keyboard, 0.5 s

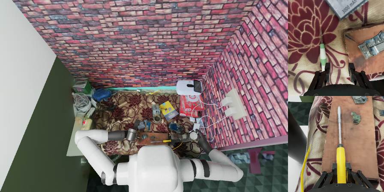R 192 1254 171, -77 63 -5, -7 0 100, 16. L -101 1227 205, 3 99 11, 96 1 -28, 34. Camera 1285, -2 89 45, 100 2 0

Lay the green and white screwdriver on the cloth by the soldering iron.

R> r1 w1 z14 L> a24 f8 q2
